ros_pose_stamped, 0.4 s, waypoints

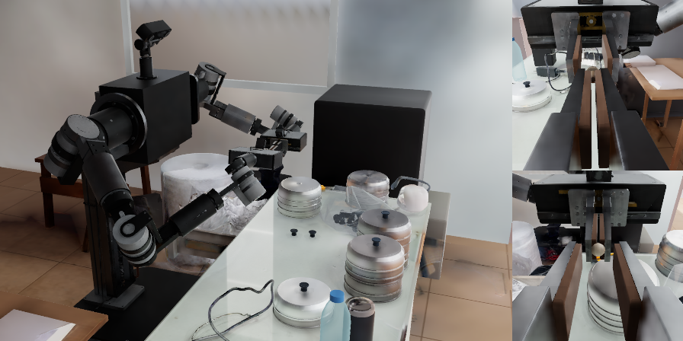R 466 -79 272, 0 99 -17, 100 0 0, 17. L 466 -45 267, -1 -100 0, -100 1 -1, 2. Camera 1021 -1742 852, -32 88 -34, 94 34 0
right_pose: {position: {x: 0.4660, y: -0.0791, z: 0.2723}, orientation: {x: -0.542, y: -0.540, z: -0.455, w: 0.455}}
right_gripper: {position: 0.0169}
left_pose: {position: {x: 0.4663, y: -0.0445, z: 0.2670}, orientation: {x: 0.498, y: -0.504, z: 0.499, w: 0.499}}
left_gripper: {position: 0.0019}

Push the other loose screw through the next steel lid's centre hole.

right_pose: {position: {x: 0.4661, y: -0.0756, z: 0.2707}, orientation: {x: -0.543, y: -0.540, z: -0.454, w: 0.455}}
right_gripper: {position: 0.0174}
left_pose: {position: {x: 0.4666, y: -0.0445, z: 0.2670}, orientation: {x: 0.498, y: -0.504, z: 0.499, w: 0.499}}
left_gripper: {position: 0.0004}
